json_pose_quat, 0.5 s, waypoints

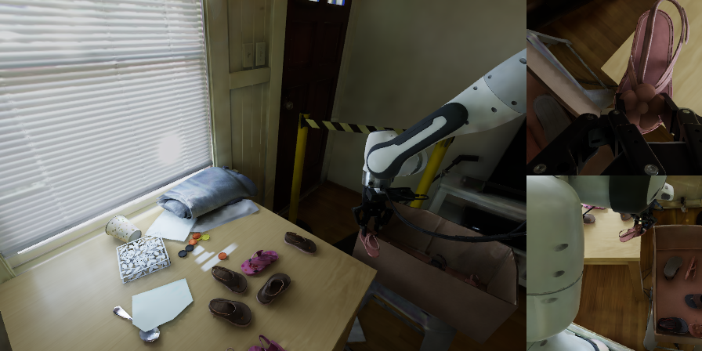R 538 39 142, -28 15 -95, 48 88 0, 38. Camera 176 702 754, 73 -45 -52, -51 -86 3
{"arm": {"position": [0.538, 0.039, 0.142], "rotation": [0.157, -0.244, -0.956, -0.039], "gripper": 0.038}}

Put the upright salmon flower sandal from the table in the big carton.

{"arm": {"position": [0.448, -0.146, 0.150], "rotation": [0.144, -0.350, -0.924, -0.053], "gripper": 0.000}}
